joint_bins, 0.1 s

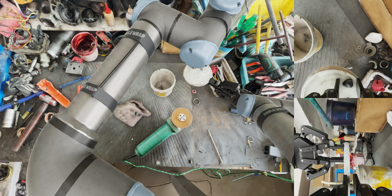R joints -98 -117 -115 -129 203 -90, 551 -267 145, 51 86 0, -1 0 -100, 13. L joints -119 -135 -51 -84 87 -83, 623 -203 161, -2 -4 -100, 80 -59 0, 29. Camera 305 -19 793, 26 1 -97, 3 -100 0

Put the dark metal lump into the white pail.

128 128 128 128 128 128 0 128 128 127 128 128 128 0
